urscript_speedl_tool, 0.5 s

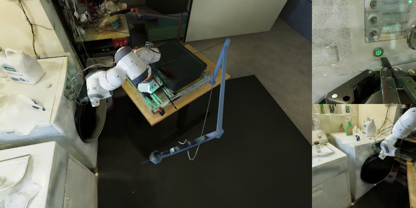R -646 1071 843, -93 36 5, 6 0 100, 0. Camera 965, 0 80 60, 100 0 0

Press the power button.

speedl(in_tool([0.007, -0.005, 0.015, 0.00, 0.00, 0.00]), a=5)
rq_move(255)
